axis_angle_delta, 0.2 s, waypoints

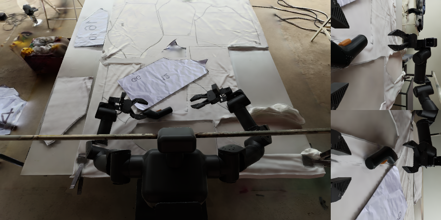R 497 -153 81, -1 87 -50, 100 1 1, 43. L 442 151 83, -6 -95 -30, -100 6 0, 97. Camera -194 37 1166, 51 0 -86, -1 -100 0

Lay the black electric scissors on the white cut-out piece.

right position: 0.0 0.0 0.0; rotation: 0.34 0.91 -0.23 0.1; gripper: 4.4
left position: 0.3 -1.3 -0.2; rotation: 0.04 0.02 -1.00 3.0; gripper: 10.4
